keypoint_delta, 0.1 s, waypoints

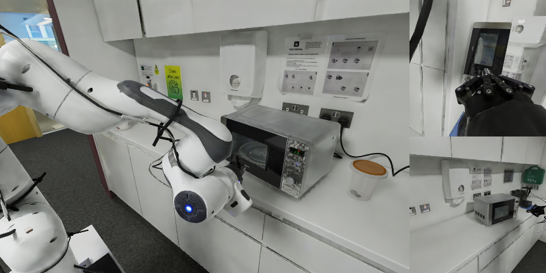R 115 389 578, 46 32 83, 3 -94 34, 0. Camera 565, -1 41 91, 100 3 0

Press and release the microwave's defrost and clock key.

R556540517539458489540457482
